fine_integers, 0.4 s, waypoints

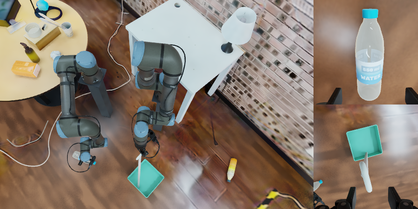R -447 -217 771, -20 -7 -98, -65 -73 19, 48. L -512 311 149, 5 32 -95, -99 15 0, 88. Camera -715 -295 2200, 40 4 -92, 24 -97 6
-44656,-21722,77150,27914,-10796,-2456,4811,-51187,31127,14925,-18809,21767,3047,8760

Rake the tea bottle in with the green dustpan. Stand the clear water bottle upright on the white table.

-46629,-21710,65611,27907,-10836,-2427,4818,-50491,34575,4654,-18872,22048,2808,8760
